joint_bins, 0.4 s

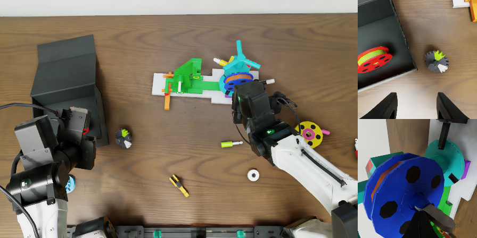R joints 26 87 45 1 15 106, 391 -116 149, 78 7 -62, -62 -1 -79, 0. L joints 16 52 51 -57 15 23, 234 277 211, 56 -8 -82, -16 -99 -1, 34. Camera 42 40 915, 33 2 -94, 0 -100 -2

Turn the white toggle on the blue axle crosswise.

129 123 124 128 129 129 0 128 128 128 128 128 128 95
